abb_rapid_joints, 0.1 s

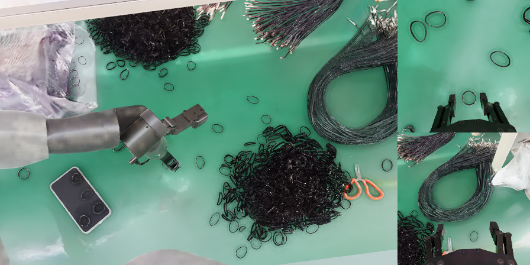R joints -5 18 22 -115 -10 56 47, 471 -332 213, 78 20 -59, 26 -97 2, 72. L joints -58 53 93 -105 -108 49 41, 341 186 25, 13 -8 -99, -52 -85 0, 40. Camera 123 37 896, 33 10 -94, 30 -95 0
T_ROB_R: MoveAbsJ [-4.9,18.0,21.7,-115.3,-9.6,55.8,47.5], vmax, fine, tool0;
T_ROB_R: g_MoveTo 72.4;
T_ROB_L: MoveAbsJ [-58.4,53.1,93.4,-105.1,-107.7,49.4,40.7], vmax, fine, tool0;
T_ROB_L: g_MoveTo 40.1;

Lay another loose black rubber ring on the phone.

T_ROB_L: MoveAbsJ [-58.0,53.6,93.9,-105.7,-107.1,48.6,40.6], vmax, fine, tool0;
T_ROB_L: g_MoveTo 40.7;
